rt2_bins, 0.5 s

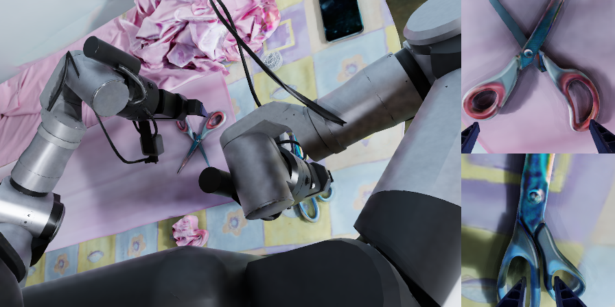R 159 -116 15, -1 0 -100, 7 -100 0, 26. L 414 107 58, 0 0 -100, 38 93 0, 96. Camera 77 -264 708, 28 39 -88, -23 -86 -45

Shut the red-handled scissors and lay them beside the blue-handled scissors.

0 128 128 152 128 128 128 195 128 128 128 128 128 128 15
